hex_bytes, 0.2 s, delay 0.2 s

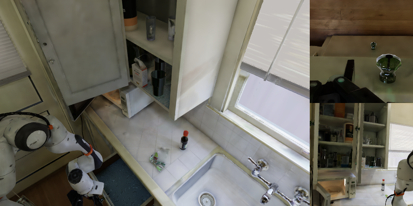R -346 1203 445, 9 99 5, -64 2 77, 79. Camera 1098, 0 68 74, 100 0 0

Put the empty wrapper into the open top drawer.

6867CF6B47D87C09B7000
